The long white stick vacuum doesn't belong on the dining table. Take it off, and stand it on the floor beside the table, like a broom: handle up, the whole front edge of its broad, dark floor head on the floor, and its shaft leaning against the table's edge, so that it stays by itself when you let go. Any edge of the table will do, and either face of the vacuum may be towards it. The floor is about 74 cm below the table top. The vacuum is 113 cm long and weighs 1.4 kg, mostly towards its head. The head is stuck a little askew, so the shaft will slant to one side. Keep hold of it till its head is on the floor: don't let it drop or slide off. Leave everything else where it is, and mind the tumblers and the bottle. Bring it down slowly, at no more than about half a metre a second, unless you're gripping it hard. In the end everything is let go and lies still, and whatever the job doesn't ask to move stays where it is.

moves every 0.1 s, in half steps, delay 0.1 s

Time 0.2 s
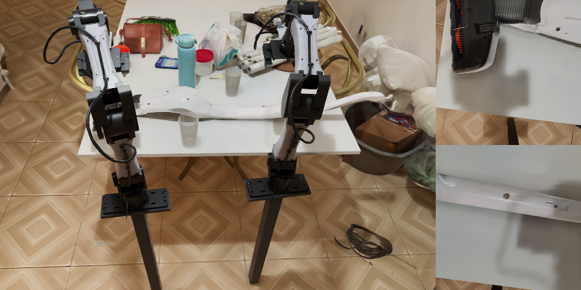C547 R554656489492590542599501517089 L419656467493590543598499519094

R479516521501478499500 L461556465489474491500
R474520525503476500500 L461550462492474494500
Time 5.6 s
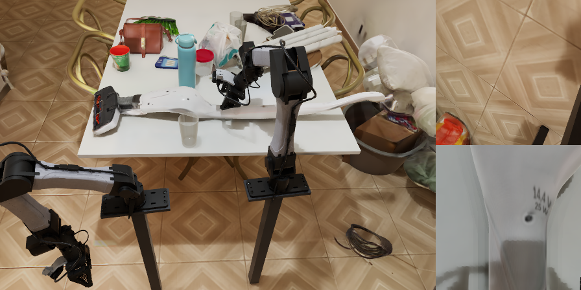C547 R509704502444582511501487599087 L400790365537585463464550579094

L531510481491492490500
L528506483492492491500
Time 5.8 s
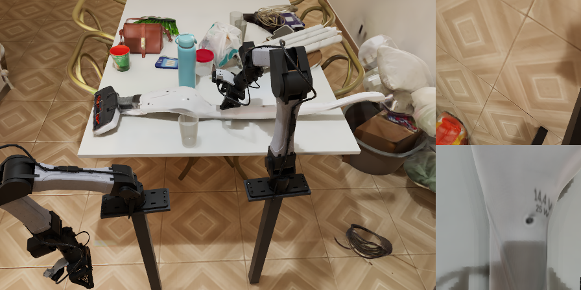C547 R508704502443582510500487599087 L401791364538585462462551577094

L526502487494494490500
L525498491494496490500
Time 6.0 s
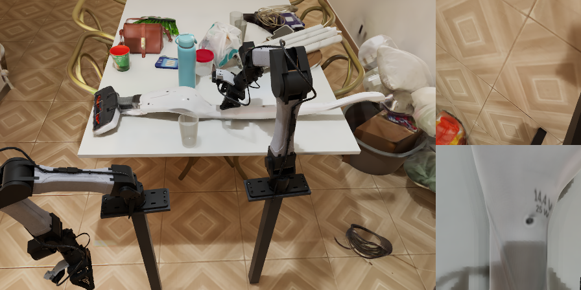C547 R508704502443582510500487599087 L401792363538585462461551576094

L524498494495498488500
L526498496495498488500
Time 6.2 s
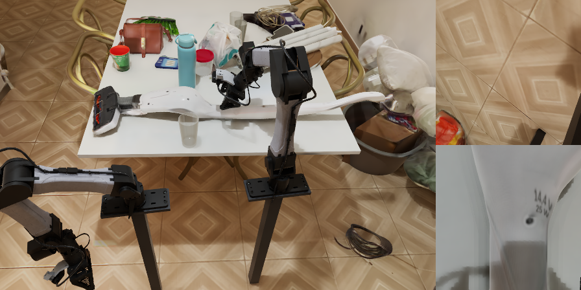C547 R508704502443582510500487599087 L401792363538585462460552576094

L526498496495498488500
L524496497498498489500
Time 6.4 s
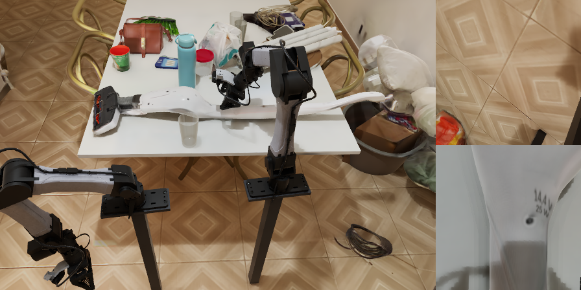C547 R508704502443582510500487599087 L402792363538584461461553575094

L520494498499500490500
L516494499500500492500
